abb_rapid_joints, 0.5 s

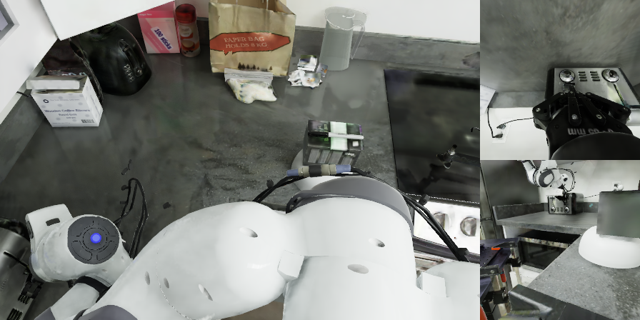R joints 42 35 8 -107 18 182 -25, 536 574 109, 39 50 -77, -79 62 1, 0. Camera 136 301 836, 52 -25 -81, -43 -90 0
MoveAbsJ [41.8,34.6,7.7,-107.3,18.1,182.2,-24.9], vmax, fine, tool0;
g_MoveTo 0.0;

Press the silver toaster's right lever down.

MoveAbsJ [40.5,37.1,9.1,-105.0,17.7,183.5,-26.7], vmax, fine, tool0;
